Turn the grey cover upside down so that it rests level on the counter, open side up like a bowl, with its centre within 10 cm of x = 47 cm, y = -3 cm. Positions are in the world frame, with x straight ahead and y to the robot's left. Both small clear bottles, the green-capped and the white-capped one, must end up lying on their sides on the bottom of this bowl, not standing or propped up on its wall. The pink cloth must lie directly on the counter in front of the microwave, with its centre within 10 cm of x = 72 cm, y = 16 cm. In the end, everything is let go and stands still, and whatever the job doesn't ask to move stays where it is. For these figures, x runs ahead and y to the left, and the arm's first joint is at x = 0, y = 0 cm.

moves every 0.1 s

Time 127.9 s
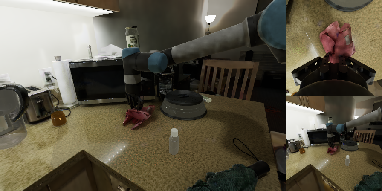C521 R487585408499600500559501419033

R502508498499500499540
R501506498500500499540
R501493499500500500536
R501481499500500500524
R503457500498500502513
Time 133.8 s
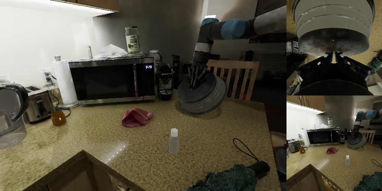C521 R566558428484598492541499409011

R518490483516499467490
R518495483517499467490
R518502483517499468490
R518508483516499468490
R518516483516499467490
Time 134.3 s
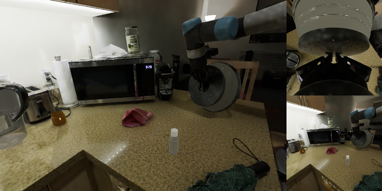C521 R574558420535592516542500409011

R518520483516500467490
R518526484516500467490
R518529484515500468490
R515529486513499471490
R513525488512499476490
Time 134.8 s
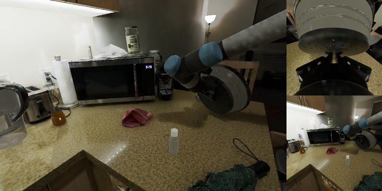C521 R582570413574558534543499410011

R506519494508499485490
R502516498504500492490
R499509500
R499503500
hold
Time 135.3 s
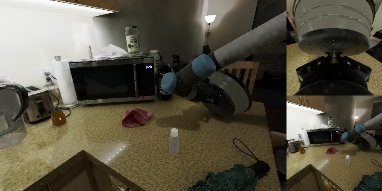C521 R583575412579548537543499410011

hold
R499499500501499501514
R499499500501499501512
R494494498500500502512
R489488495498500504500
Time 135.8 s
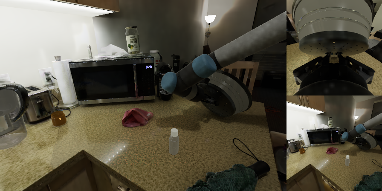C521 R582574412579550537543500410023

R483482492498500504500
R482480491499500504500
R483477493500500503522
R486478494499500503522
R485484493499500502530
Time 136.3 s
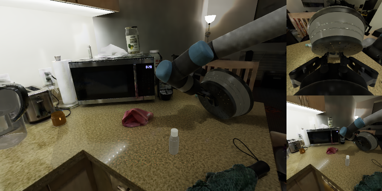C521 R575566408576554536543499410042

R483491492500500501518
R478505490501500501509
R475515489
R474524488
R475527488
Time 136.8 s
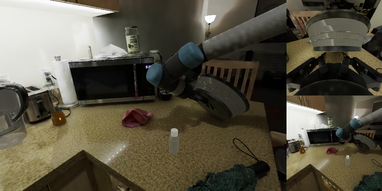C521 R565570404576554536543500410056

R477530489
R479532490
R482534492
R484536493
R487533495
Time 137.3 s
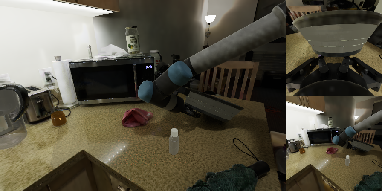C521 R557585400576554536543500410056

R490530496
R493523498
R494520498
R488511494
R480506490
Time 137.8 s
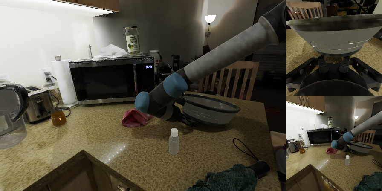C521 R553594398576554536543500410056

R473501487
R472501487
R476501488
R480501490
R489501495
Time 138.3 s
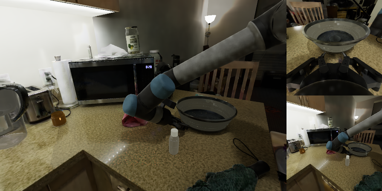C521 R543594393576554536543500410056

R494501498
hold
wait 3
R494492497
R488482494
R475466485500508500500
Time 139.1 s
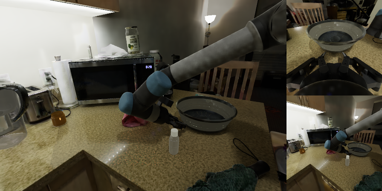C521 R540591392576554536543500410056

R466458477500516501500
R456459464500528501500
R454466455500535502500
R455483448500540502506
R460495446500542502506
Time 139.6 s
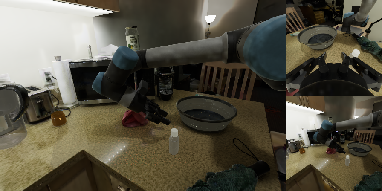C521 R520575373582557496495500400059

R471511451500534501506
R481518457500526501500
R495521472500512501500
R503519483500505500500
R505509494
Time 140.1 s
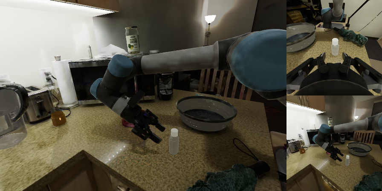C521 R514582359577557473467500406063

R502502497
R500497500
R500498500
R500498500
R500498500
R500498500
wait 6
R507505496
R513511493
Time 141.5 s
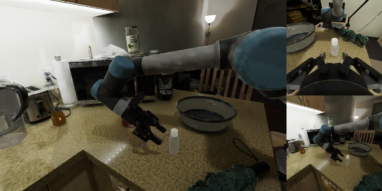C521 R516584357577557473467500406063

R522517489
R525520489
R523517491
R516512494
R507505497500500500460
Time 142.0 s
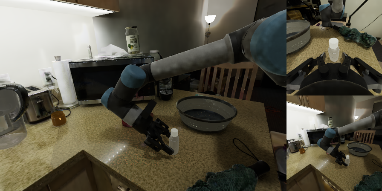C521 R525591353577557473467500406063

R503503499500500500460
R500501500500500500460
R501501500500500500460
R501500500499500500466
R500500500499500500466
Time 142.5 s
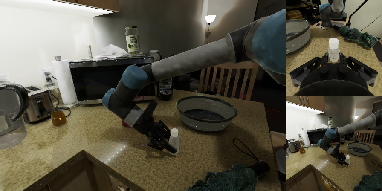C521 R526591353577557473467500406035

R500500500500500500466
hold
hold
hold
R500490500501501502490
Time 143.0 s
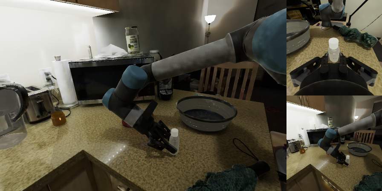C521 R526591353577557473467500406035

R500479501502502503490
R506460507507505511490
R512449514511508518490
R522447525517512527490
R528453533519513530490
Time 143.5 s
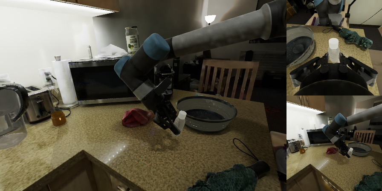C521 R529575357562574475458504409035

R534465539521514532490
R535472541521514532490
R535483543521515533490
R535488544521515532490
R534497544521514532490
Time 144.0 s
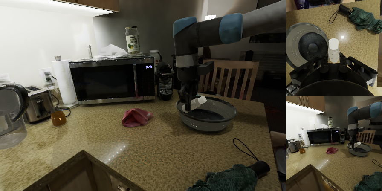C521 R546564378507600499434504425035

R533503543521514532490
R529516542521514532490
R526524541521515532490
R514541534519513529490
R505552527517511526490
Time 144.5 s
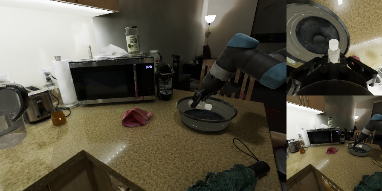C521 R556574396464587534421490440035

R495554515509506515490
R494549508503503506490
R493534503
R495525501
R498512500
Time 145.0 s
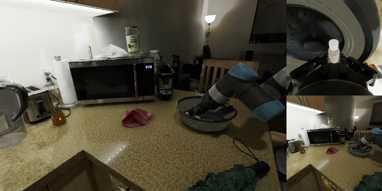C521 R554591399457581540420486442035

R500507500
R501502500
hold
R500502499
hold
R500501500500500500514
R501500500500500500510
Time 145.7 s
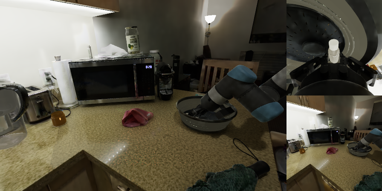C521 R554592399457581540419486442035

R503490499500500500510
R505480498
R512459501500501499500
R518446505499501498500
R529447524498503496500
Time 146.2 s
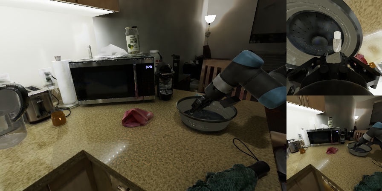C521 R559578400460583539418487444045

R537458541497503495500
R543474556497504494505
R544480559497504495505
R543490562497504495510
R542494563497504494506
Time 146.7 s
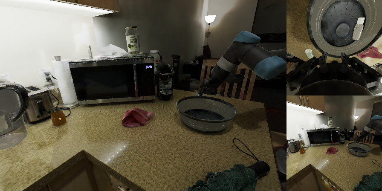C521 R576568421469587537415491449051

R541501564497503494509
R541505564496504494505
R540512563496504494506
R538517562496504494500
R531524551497503494500
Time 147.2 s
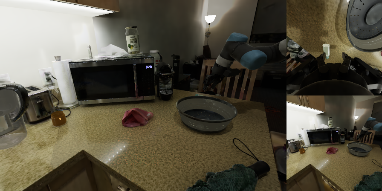C521 R596573452480592533411497455062

R524528542497503495500
R513526525498502496500
R506521515
R501511505
R501504502
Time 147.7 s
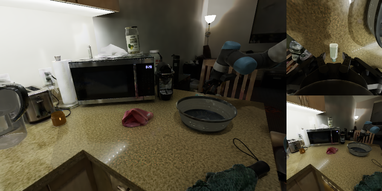C521 R600582461485594531410500457062

hold
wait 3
R499508503
R498516505
R497527506
R497532506
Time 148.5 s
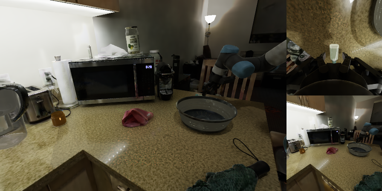C521 R600588463485594531410500457062

R497528504
R498521503
R499510500500500500460
R499506499499500500460
R500502499499500500460
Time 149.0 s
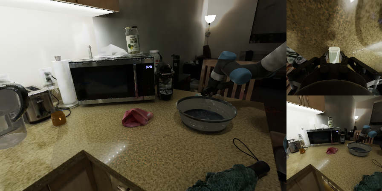C521 R599595464485594531410500457044

R500501499500500500460
R499501499500500500463
R499501499500500500463
R499501499499500500463
R500501500
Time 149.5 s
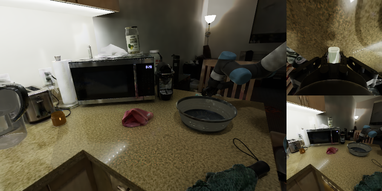C521 R599595464485594531410500457037

R500490499
R500480499
R497460489501499498490
R495448481502498497490
R490445462503496496490
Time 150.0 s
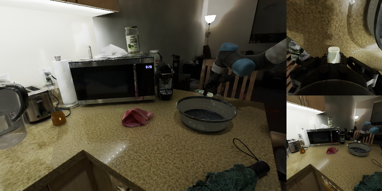C521 R598582458487594531411502455037

R487451451504496496490
R483464437504495496490
R482472434504495495490
R482485430503495495490
R482490429504495495490
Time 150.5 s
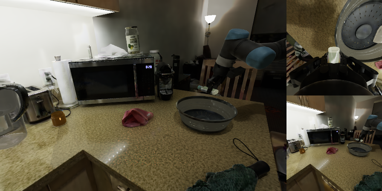C521 R591569430491593535415511449037

R483503429504495495490
R483510430504495495490
R488530447503495495490
R493543462503496496490
R499548487502497497490
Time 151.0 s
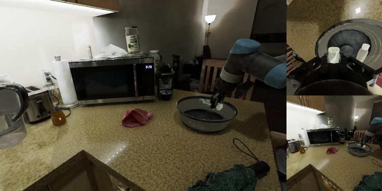C521 R585580406496592538420520443037

R502542499
R503529507
R502520504
R501508502
R501504501
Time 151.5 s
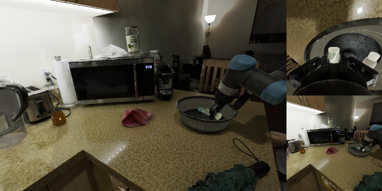C521 R586591407496592539421521443037

R500500501
hold
R500499501500500500514
R500499500500500501511
R498487498500500501511
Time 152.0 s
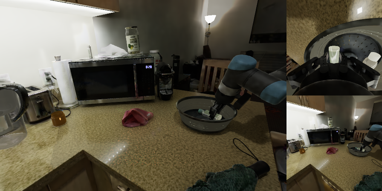C521 R586591407496592539421521443046

R497476495501500500505
R493455492
R491444490
R487444494496500500522
R486455497492500500522
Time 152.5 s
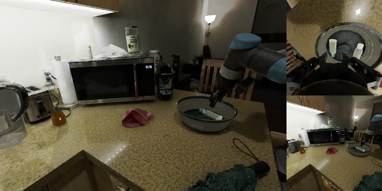C521 R582572404497593536421520442057

R485462501486499499535
R486463501484498498523
R490469502486498498513
R494476501490499499500
R498488500495500500500
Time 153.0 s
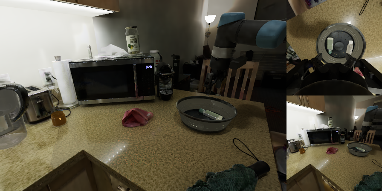C521 R578558404498598517422509438085

R499495501
hold
hold
hold
hold
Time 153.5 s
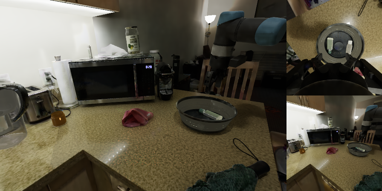C521 R578558404498599516422509438085

hold
hold
hold
hold
hold
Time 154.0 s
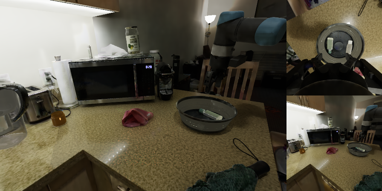C521 R578558404498599516422509438085

hold
hold
hold
hold
hold
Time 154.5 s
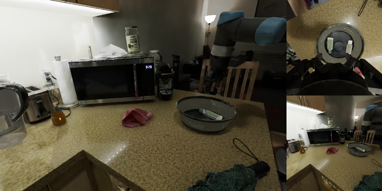C521 R578558404498599516422509438085

done
